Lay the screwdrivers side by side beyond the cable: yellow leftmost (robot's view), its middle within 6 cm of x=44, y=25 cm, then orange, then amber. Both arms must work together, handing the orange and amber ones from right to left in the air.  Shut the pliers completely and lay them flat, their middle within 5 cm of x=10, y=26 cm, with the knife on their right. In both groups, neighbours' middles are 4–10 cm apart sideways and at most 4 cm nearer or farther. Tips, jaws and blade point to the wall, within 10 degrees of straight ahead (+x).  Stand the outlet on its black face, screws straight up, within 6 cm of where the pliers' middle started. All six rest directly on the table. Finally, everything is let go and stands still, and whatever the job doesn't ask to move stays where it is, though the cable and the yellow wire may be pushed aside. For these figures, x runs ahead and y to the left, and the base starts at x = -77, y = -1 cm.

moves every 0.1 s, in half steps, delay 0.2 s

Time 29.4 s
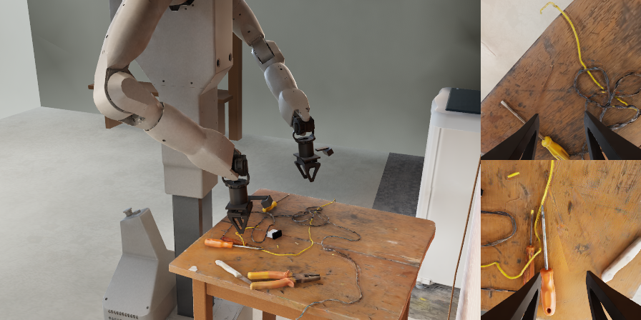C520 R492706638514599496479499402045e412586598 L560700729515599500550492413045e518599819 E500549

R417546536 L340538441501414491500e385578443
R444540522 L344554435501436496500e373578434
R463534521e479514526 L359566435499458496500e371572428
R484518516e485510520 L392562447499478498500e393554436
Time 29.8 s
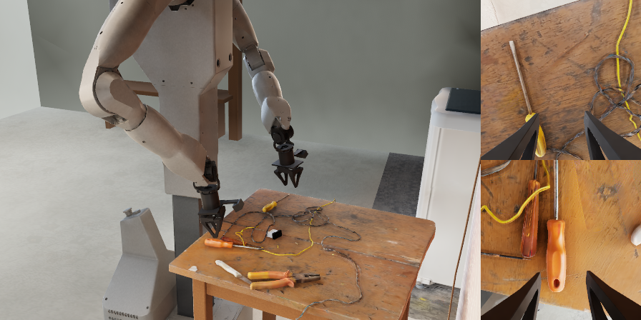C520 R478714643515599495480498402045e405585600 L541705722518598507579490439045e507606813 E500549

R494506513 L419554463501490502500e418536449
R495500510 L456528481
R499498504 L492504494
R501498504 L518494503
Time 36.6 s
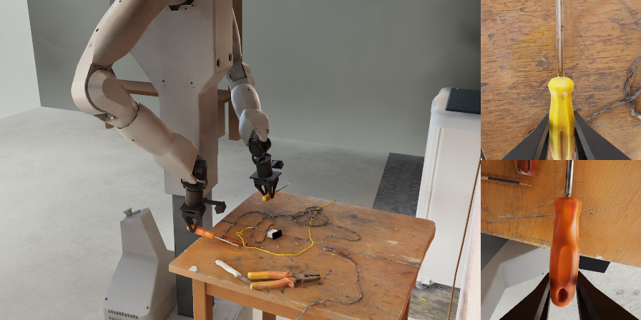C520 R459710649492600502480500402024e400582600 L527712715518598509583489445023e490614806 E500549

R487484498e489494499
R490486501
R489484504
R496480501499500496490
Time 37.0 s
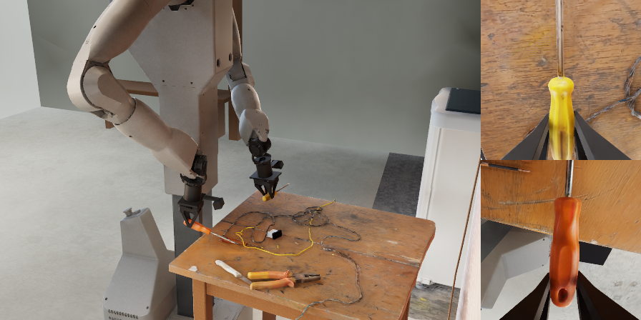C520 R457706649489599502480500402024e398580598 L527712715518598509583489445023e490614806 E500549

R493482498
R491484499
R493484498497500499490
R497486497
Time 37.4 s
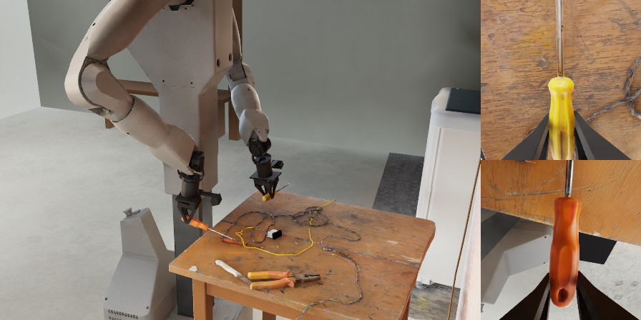C520 R455703650490599503480501402024e397578597 L527712715518598509583489445023e490614806 E500549

R499492498
R501496496
R501498497
hold
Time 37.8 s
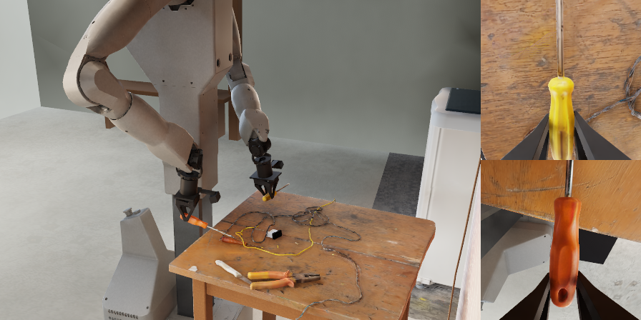C520 R455702650491600502480500402024e397577596 L527712715518598509583489445023e490614806 E500549

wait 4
R520494508506498494490 L519496500500510500490
R538490515511498488490 L535496499500518500490
R566486523522496482490 L566490497499530498490
R586482525526496477490 L592488504501538496490
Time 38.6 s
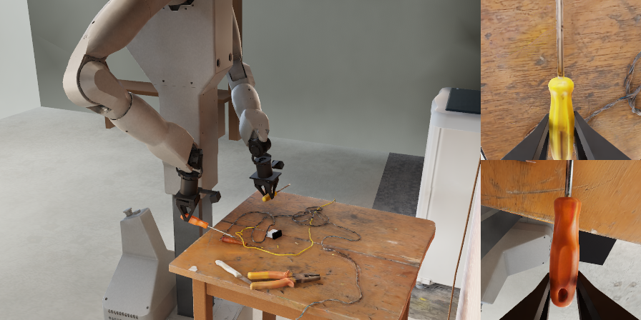C520 R458701653495600507481506402024e398577596 L529712714518598506577490437023e495613806 E500549

R607480524529494472490 L605488506501546496490
R614480528531494471490 L611486506501548497490
R616482532535494472490 L611486504499550498490
R621484534534496470490 L610486502499550496490e582460500
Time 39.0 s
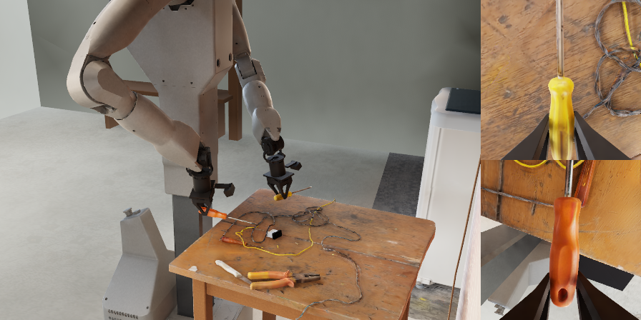C520 R478698658512595529489530405024e402579596 L546711714519598500552489415023e508608807 E500549

R622486540534496468490e529540524 L610486502501550496490e581458497
R619486543534494470490e533546531 L613484503501550497490
R614490547537494471490 L616480500499550498490
R615490544536494469490 L614480503499550496490
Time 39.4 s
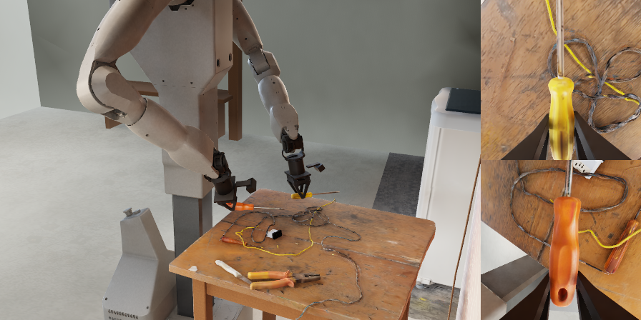C520 R499696664528583548499550413024e408584598 L562710714518598493521489403023e520603806 E500549

R621490541534494470490 L611484504501548497490
R621488542534494470490 L606486503501548497490
R624486544536494469490 L611492499501548497490
R622484546536494469490 L614500496499546498490
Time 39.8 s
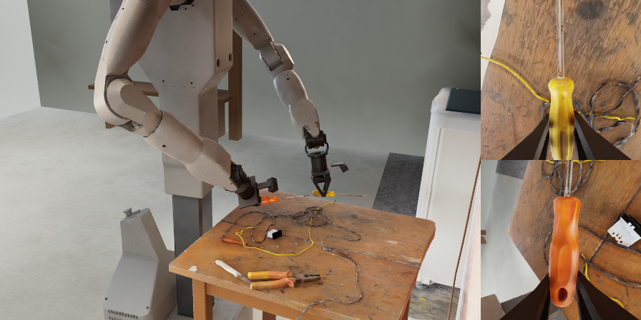C520 R520695671540562567515568429024e418594605 L582709716515598487485489402023e532596802 E500549

R620486545534494470490e586560575 L594526484499526498490
R615486542532494470490e590556582 L572550476501510497490e506514395
R579488535524496482490 L528536476e491518427
R571488531522496482490 L496534480
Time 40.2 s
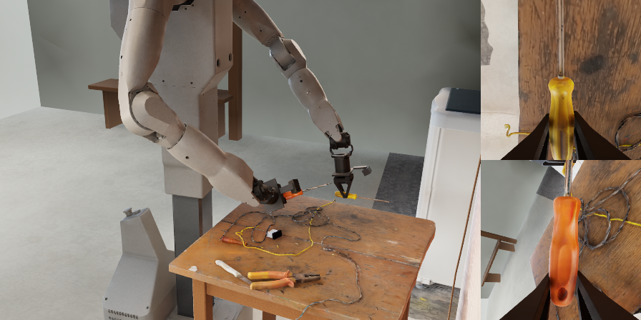C520 R543693679548534581533579448024e435605618 L604715716515598485464491407023e539593790 E500549

R573482531525494479490 L494536481
R568494522518498484490 L509530501
R559486527517498486490 L504520499
R533482523512496492490 L499508496
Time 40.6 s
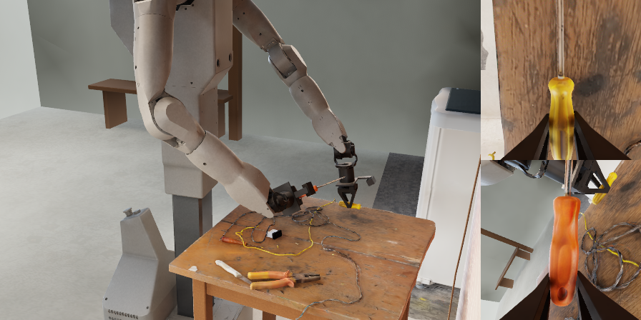C520 R554694682549520585541581457024e445609627 L603721713513598484463490408023e538596780 E500549

R512492511
R500494500
R497494497 L501498496
R497494499 L501498496
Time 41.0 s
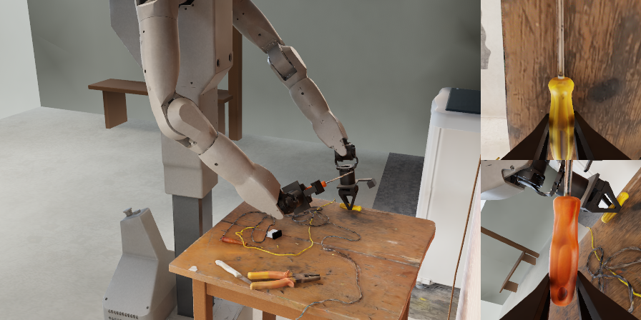C520 R559692685549514586545581462024e452611632 L604722715513598484464490407023e537596778 E500549

R497494499 L499498496
R498496501
R500496500
R500496500
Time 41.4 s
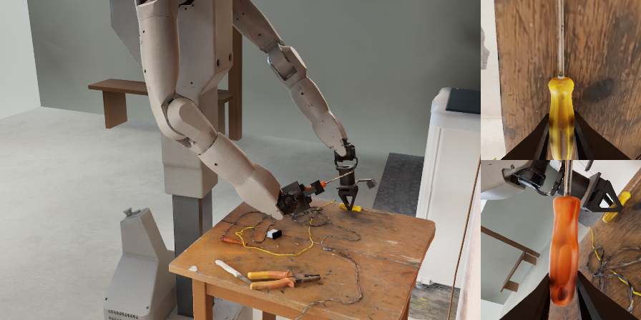C520 R558692685548513587545581463024e452611632 L603722714513598484463490407023e537596778 E500549

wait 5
L500498500500500500519
L500498500500500500519
L500496500500500500517
hold
hold
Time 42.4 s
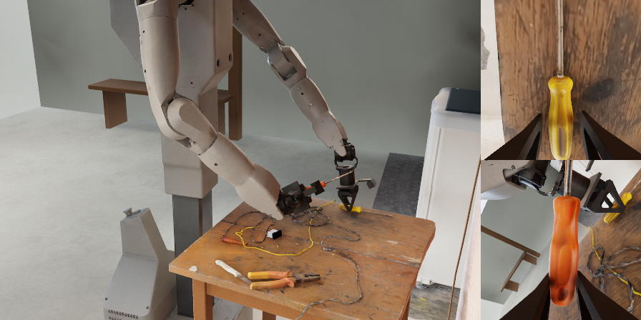C520 R558691685548513587545581463024e452611632 L603722714513598484463490407040e537596778 E500549

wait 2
L494476502
L490454503
L482438502489500499500
L487454513489500499500
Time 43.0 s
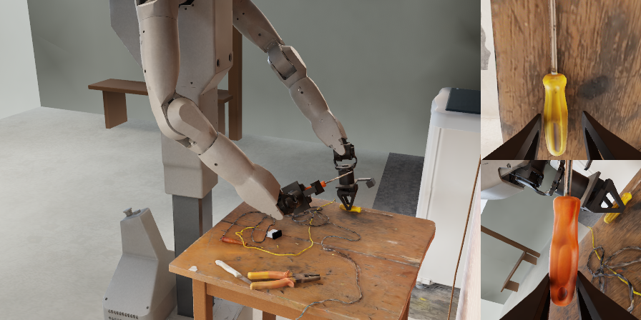C520 R558691685548513587545581463024e452611632 L601718711513598483462489408040e538595783 E500549

L482448521487498498500
L466454511472500497500
L448456490453502497500
L450468502453500497507e456502590
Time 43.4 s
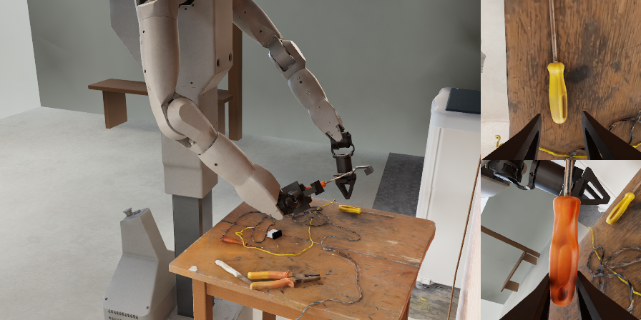C520 R558691685548513587545581463024e452611632 L598706709515594469462476411040e537593798 E500549

L451474510456500495507e450506577
L444478503456502495505
L443478493454502496500
L450480489454502496500
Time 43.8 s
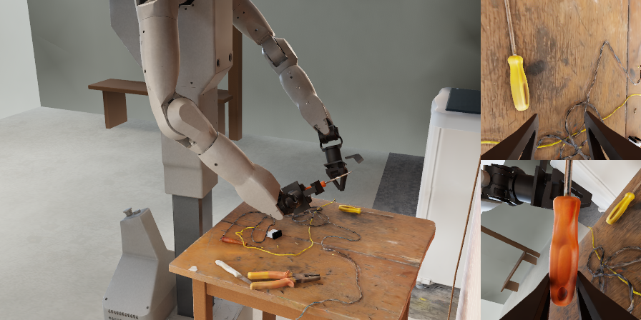C520 R558691685548513587545581463024e452611632 L589699708518574435459446427047e530593814 E500549

L452480482454502496500
L455482477454502494500
L455488477454500496500
L452492476454500496500e448540475
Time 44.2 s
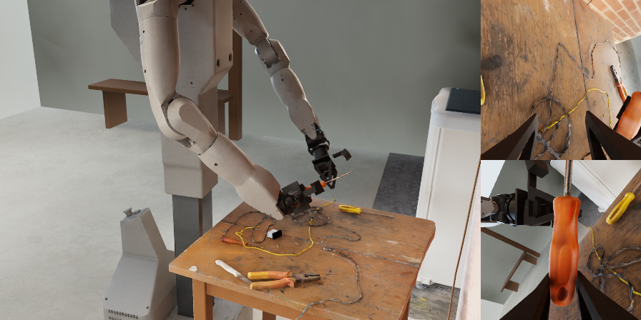C520 R558691685548513587545581463024e452611632 L581693703519549415456427448047e523596818 E500549

L448492471453502497500e446544463
L445494467453502497500
L445496467455502498500
L454492469460500498500
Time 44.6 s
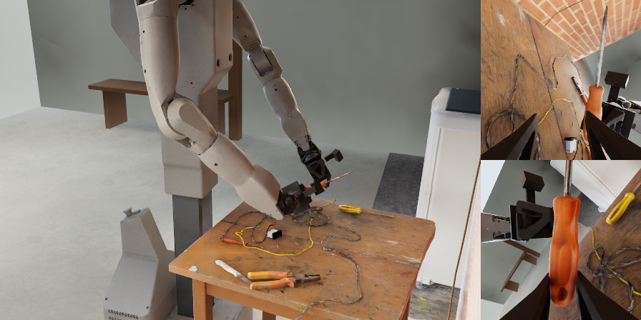C520 R558691685548513587545581463024e452611632 L571689698518512402451415481047e514604810 E500549

L463490472463500497500
L474492477472500499500
L482496483480498498500
L491496490491498499500
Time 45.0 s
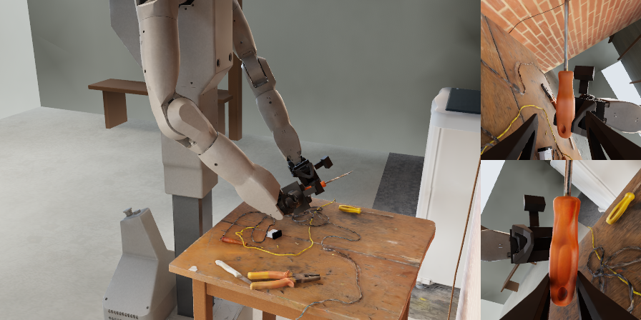C520 R558691685548513587545581463024e452611632 L565687693517488402450414502047e509610801 E500549

L496500495
L500502500
hold
hold
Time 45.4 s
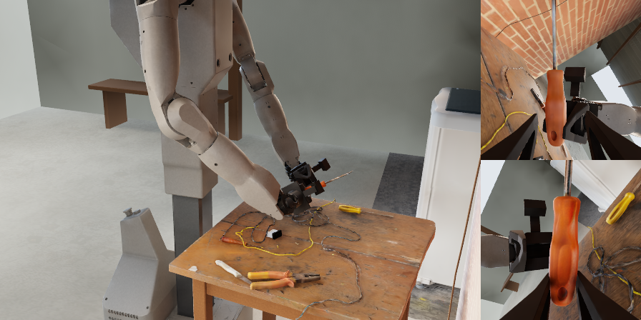C520 R558691685548513587545581463024e452611632 L563686691518484403449414505047e507612796 E500549

L509502482
L515504463503502501500
L518502452
L519488437
L512486441
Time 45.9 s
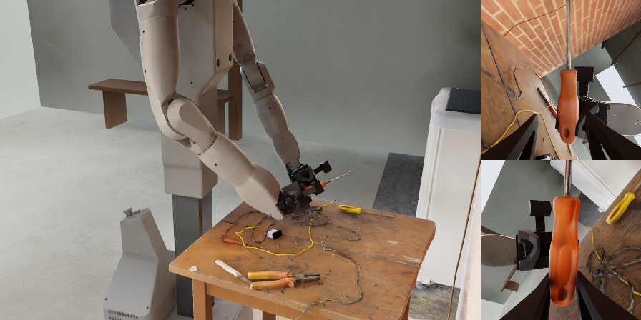C520 R558691685548513587545581463024e452611632 L567688687519487403450414502047e508612791 E500549

L505490456
L501496479500500500460
L501500496503500501460
L501502504503500501467
